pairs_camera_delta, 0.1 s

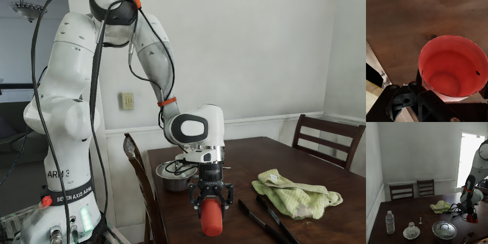R 87 292 613, -1 100 -9, 100 1 2, 70. Camera 498, -3 -98 -22

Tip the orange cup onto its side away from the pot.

position x=+25 y=+17 z=-17 rotation rx=-10.2 ry=+0.3 rz=-2.0 grip=-40
